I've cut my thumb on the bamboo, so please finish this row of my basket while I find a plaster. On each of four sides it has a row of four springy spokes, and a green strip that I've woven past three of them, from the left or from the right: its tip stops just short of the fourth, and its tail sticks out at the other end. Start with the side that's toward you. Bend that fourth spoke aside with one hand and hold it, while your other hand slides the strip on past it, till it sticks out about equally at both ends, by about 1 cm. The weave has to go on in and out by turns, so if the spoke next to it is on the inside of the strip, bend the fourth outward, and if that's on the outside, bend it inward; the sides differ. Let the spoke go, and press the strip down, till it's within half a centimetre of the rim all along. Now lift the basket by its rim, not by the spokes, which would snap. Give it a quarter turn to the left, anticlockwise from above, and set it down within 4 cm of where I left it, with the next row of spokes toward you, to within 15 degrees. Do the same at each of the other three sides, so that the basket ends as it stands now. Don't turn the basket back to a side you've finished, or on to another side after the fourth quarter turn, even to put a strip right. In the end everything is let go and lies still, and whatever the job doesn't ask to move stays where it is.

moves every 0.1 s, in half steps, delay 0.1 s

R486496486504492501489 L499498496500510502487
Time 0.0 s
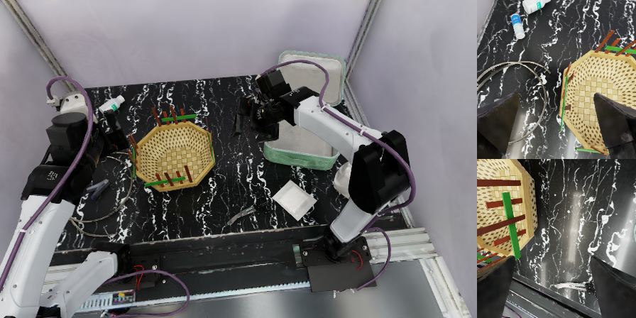C557 R500672379448577536585551515087 L406645360473542587595495532087

R472494470508484499489 L495494491498520502487
R439486438522462499468 L497490479495550505464
R409474410534442498476 L498486467495574509473
R392460400548424502460 L522492456495604511460
R391448409558414505476 L556496453494628513472
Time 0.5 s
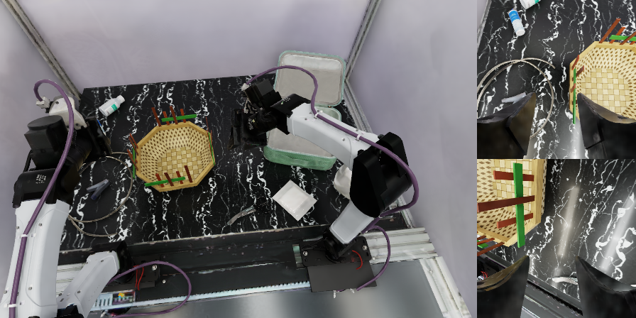C557 R490673367442577528580547538047 L399647356487548587599497516044

R411454438562412506483 L593516453497644512479
R427466456564408504500 L611538450499652510494
R440476468564406506500 L616578446497652508500
R439482472564402506500 L611596439501646504500
R439490470560404508500 L590590443506632503500
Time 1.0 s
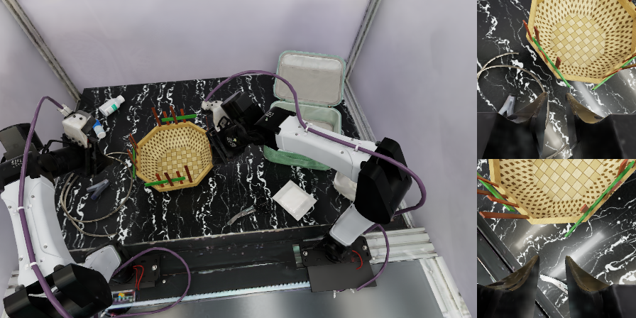C557 R478669358430570517547527584030 L410660348548558566582497443022

R438498466554408505500 L576586445510622501500
R447496471541428507500 L560564455510596499500
R454490478531446508500 L549540464511570495500
R463478487523464511500 L540510471511542493500
R469474494515476512500 L529492479509524491500
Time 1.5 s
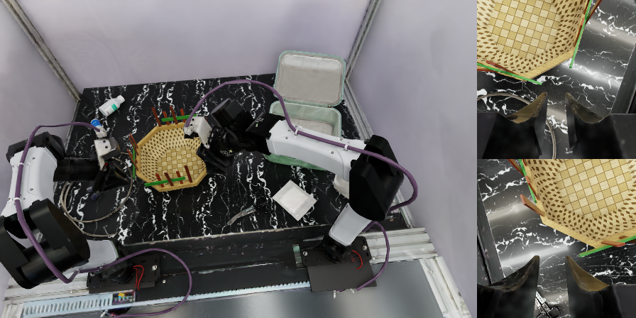C557 R472672354428569503511507599030 L416673342571560536543502410022

R470474494511484511500 L524488483503512490500
R470476496507488511500 L524490485500508488500
R472476496505490511500 L524490487496504487500
R472476496505492511500 L522490487496504487500
R474476497505492511500 L522490489496502487500
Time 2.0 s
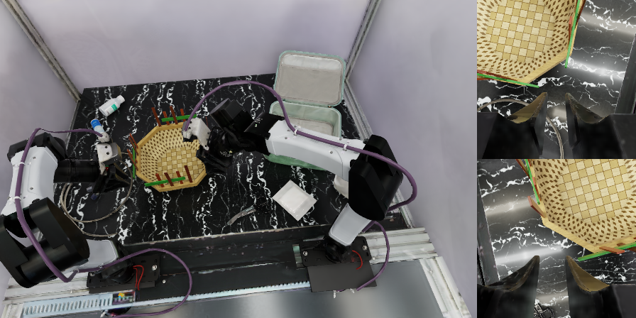C557 R471671354427568501506505600030 L417673341573559533538505408022

R482484496503496506500 L517492492495502489500
R490492499 L511494495497500492500
L506498499
hold
R504502501
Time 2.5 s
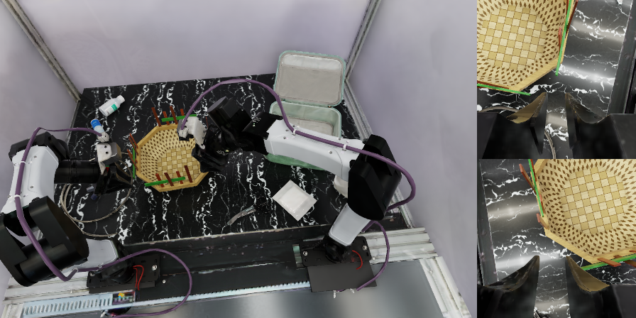C557 R468669354424565501503503600030 L420672340577556532538501407022

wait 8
R496500498 L498508502
R490500497 L498516502502502498500
R480498495 L501522504504504497500
R475498493 L503524506507506495500
R479502493 L505518511511508493500
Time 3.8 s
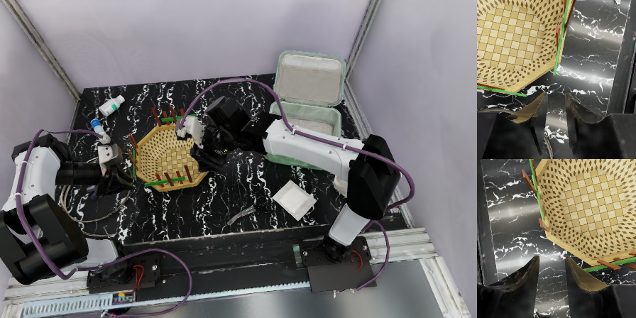C557 R466667353424564500502502600030 L420675339578555530537499407022

R486502496499504496500 L504510515515508492500
R492504497499506496500 L506514515515508494500
R490504499499506496500 L510522513513510494500
R486506496499504496500 L517520512510512497500
R484508496 L517514512508512497500
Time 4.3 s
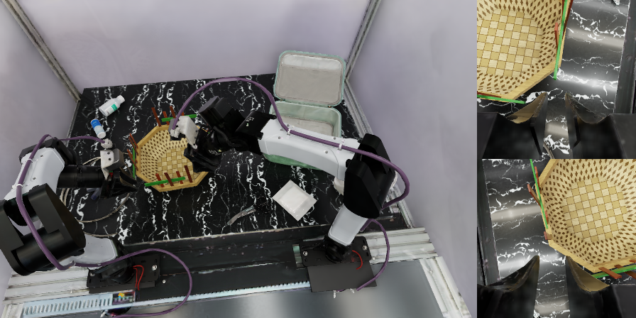C557 R463666352424565501503502600030 L422679340582550528533500406022

R486510496 L519504512508512499500
R490510499 L515500510506510499500
R494510499 L509498507504506499500
R496508501 L505498507
R498508500 L501496506
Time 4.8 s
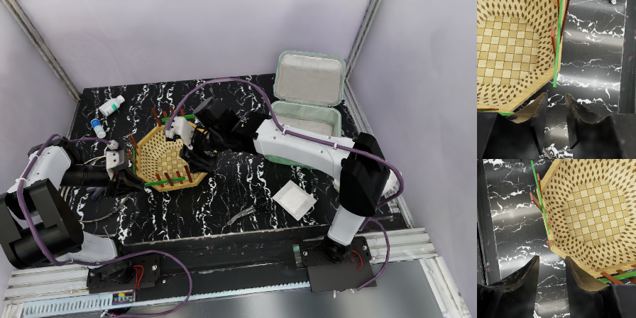C557 R461666352424565501503503600030 L424680341583550525528501404022

R498508500 L501496506
R500508500 L501496506
R500508500 L501494506
R500508500 L501496504
R500506500 L499496504
L499496504
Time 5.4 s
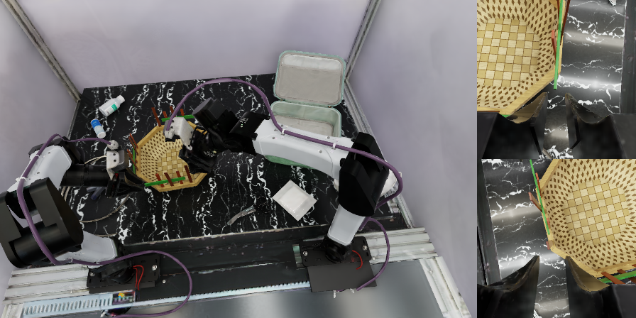C557 R461667352425566501504503600030 L424680341584549525527502404022

L498496504
L498496502
L498496504
L498498502
hold
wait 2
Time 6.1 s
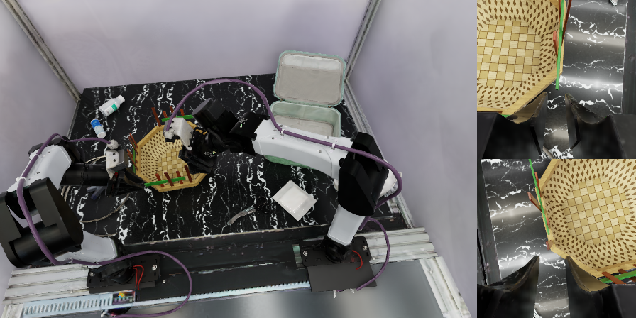C557 R461667352425566502505503600030 L424680342584549525527503404022

R494500499 L502500500500502500500
R486500496 L506500501500504500500
R476502495 L512500503498508500500
R469500494 L518500502498510500500
R474500495500502502483 L516500502498510500500
R484498496500502502483 L512502500496508499500
R496498485499502504487 L506502501
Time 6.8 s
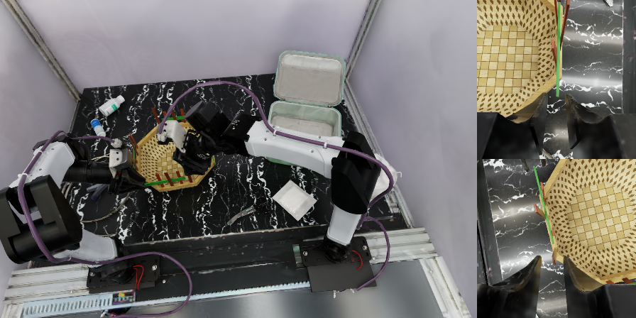C557 R457668350426567500504504600014 L427680343585549520522503402022

R501498476 L504502499
R505502460 L504500497
R511504449 L502500496
R512494455503502504500 L502500496
R508484467505504509500 L502500496
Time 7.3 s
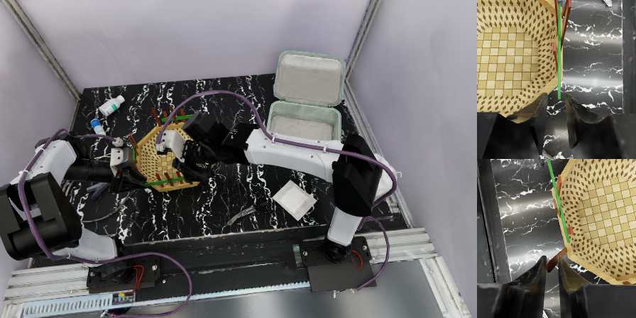C557 R458671343427568500504504600013 L427680343585549519521502402022

R504482482503504508500 L502500496
R505486491501502508500 L502500496
R503486494501502506500 L501500496
R502486496501500506500
R502486496501500506500
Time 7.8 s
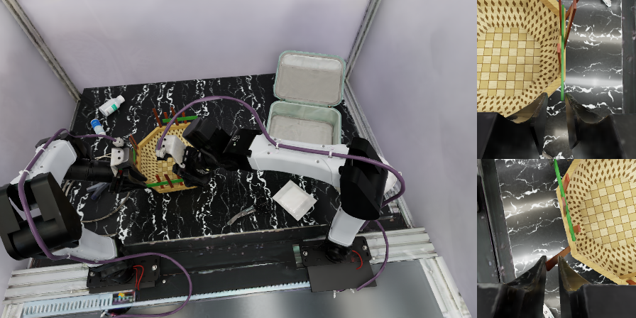C557 R458671341426568501505504600013 L427680343585549519520502402022

R502486496501500506500
R502488496501500506500
R502490496
R500496498
hold
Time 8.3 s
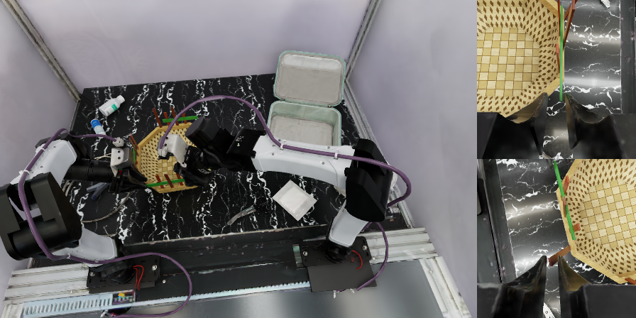C557 R459669341424565502505503600013 L427680343585549518520502402022

R498504500
R498504498
R500504498
R500504498
R500504500
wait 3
L498502498
L499502494
L499502492
L501504490
L503504490
L501504490
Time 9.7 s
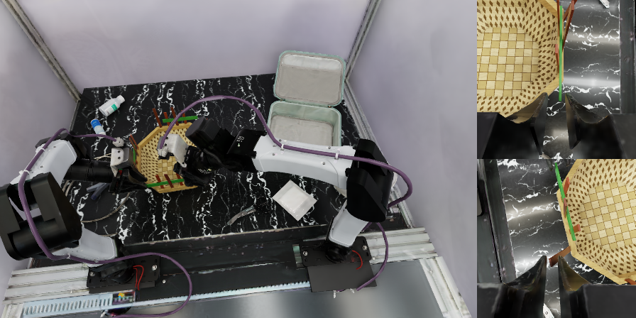C557 R458669341424565502505503600013 L427680342585549518520501402022

L501504490
L503504490
L503504490
L501504492
L501506492
L501504496
L500504498
hold
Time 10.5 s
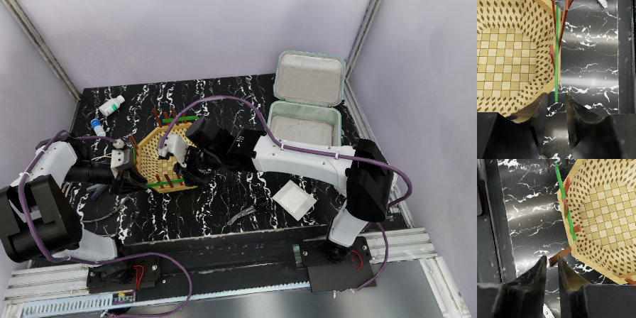C557 R458669341424565502505503600013 L428680341585549518520501402022

hold
hold
hold
L500500500500500500478
L500500500500500500478
L500500500500500500486
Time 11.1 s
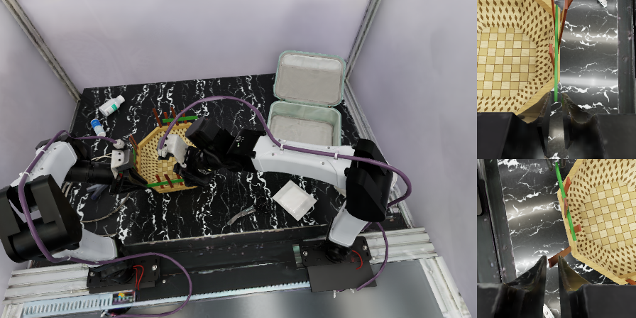C557 R458669341424565502505503600013 L428680341585549518520501402002

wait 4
L500500502500500502499
hold
L501500504499498504499
L507500505
L513500508
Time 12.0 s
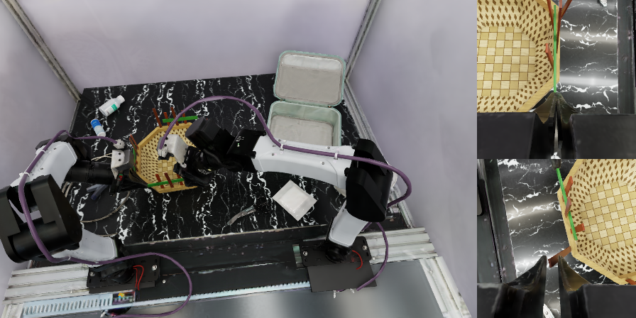C557 R458669341424565502505503600013 L427680341585550518520501402002

L523500511
L527502511
L523502513
L519500512
R499500504 L513498512
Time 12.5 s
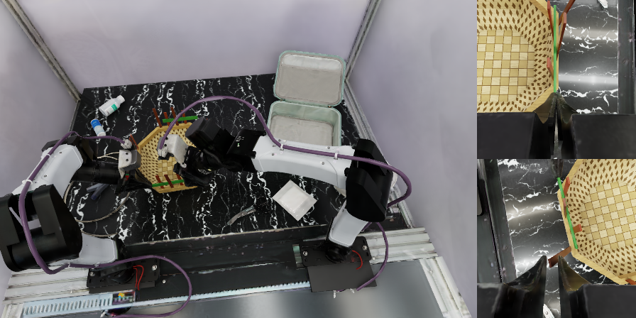C557 R458669341424565502505503600013 L431681342584552518520501402002

R499498506 L509498511
R495494524500500500517 L505496511
R493488539500500500517 L505496509
R509484541500500500512 L505500509502500500499
R525478539 L505504509
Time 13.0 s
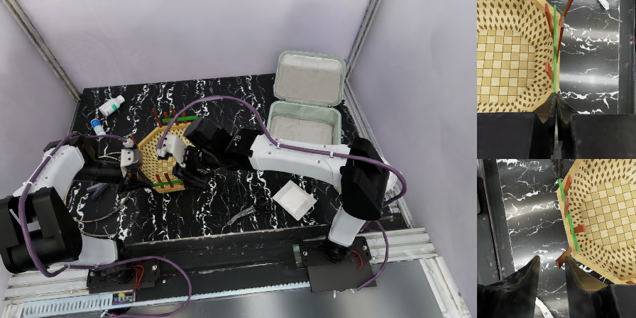C557 R458670344426567501505504600030 L432681342584552518521500402002

R563484528503506504500 L505512507
R590488520503510506500 L501522504
R613494514505520511500 L502528502502500502499
R609488518508528517500 L501530504
R586486521511534522500 L503524504501500504499
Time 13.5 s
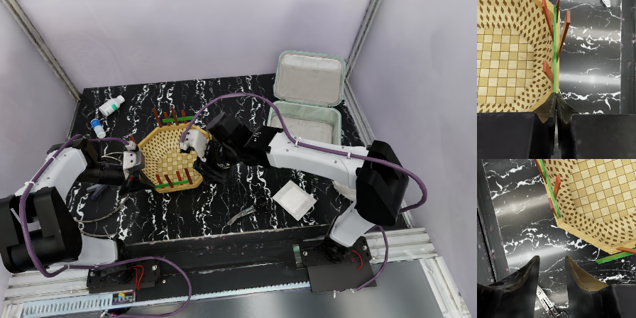C557 R476674347427568506513506599030 L432684342584552518521501402002

R570490523510538519500 L503520506
R541484525510532517500 L503514506
R521480527508526513500 L503508506
R505478525509518511500 L501508504
R501480522507514509500 L501506504
